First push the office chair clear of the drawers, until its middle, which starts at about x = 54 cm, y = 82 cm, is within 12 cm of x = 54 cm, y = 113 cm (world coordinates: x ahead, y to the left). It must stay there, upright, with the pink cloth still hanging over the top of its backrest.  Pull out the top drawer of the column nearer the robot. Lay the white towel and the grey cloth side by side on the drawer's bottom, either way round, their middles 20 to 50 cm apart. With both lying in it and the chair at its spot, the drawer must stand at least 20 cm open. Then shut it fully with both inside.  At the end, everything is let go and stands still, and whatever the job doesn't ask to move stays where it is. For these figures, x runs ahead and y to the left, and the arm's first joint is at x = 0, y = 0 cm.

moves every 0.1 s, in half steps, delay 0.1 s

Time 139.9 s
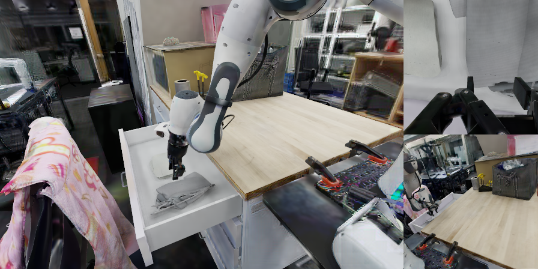C528 R462624404474596511539520410054e553483372

R434352518504500475500
R426362524505498476500
R444408515503498483500
R464452508501500492500
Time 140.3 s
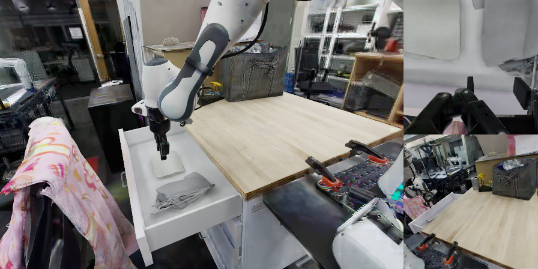C528 R453603407486598513541517411054e555474369

R485488503
R497506502
R498508504
R496504505
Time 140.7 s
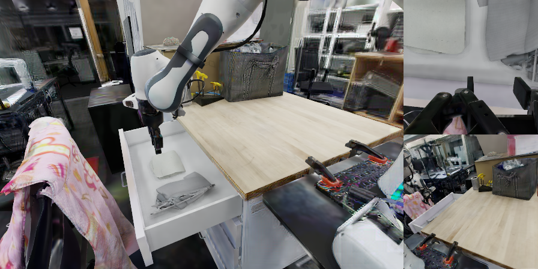C528 R451599407489599513542516411054e554474368

R494500505
R496498505
R498496504
hold
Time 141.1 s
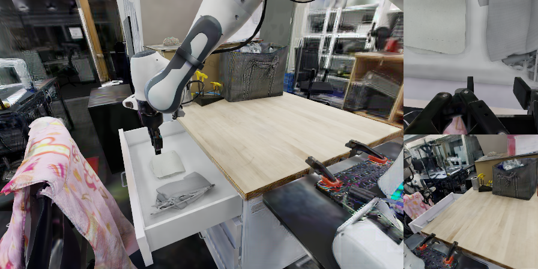C528 R450599408489599513542516411054e554475368

hold
hold
hold
hold
R477510458498500504460
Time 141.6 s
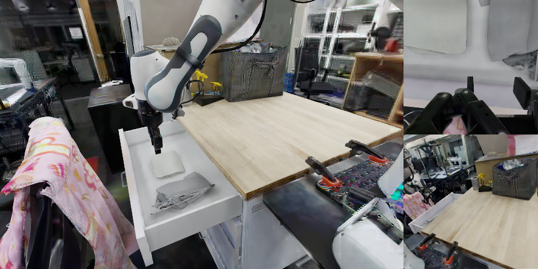C528 R450599408489599513541517411054e554475368

R455520417495500511460
R435528382493500515460
R420534365494502519461
R415536362494502519472
